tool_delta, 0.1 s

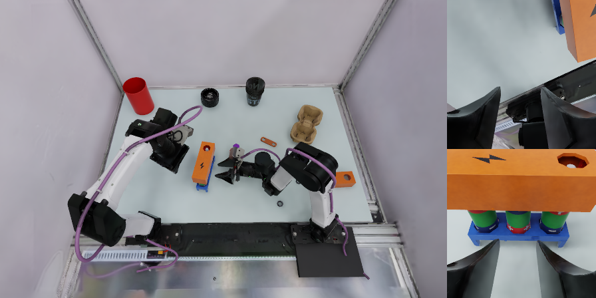R -32 892 425, -98 9 19, 20 0 98, 46. L -204 781 389, 12 97 20, 85 0 -53, 49. Camera 969, -1 86 51, 100 2 0

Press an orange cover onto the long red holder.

R498501501500500500499 L482489505499501505497
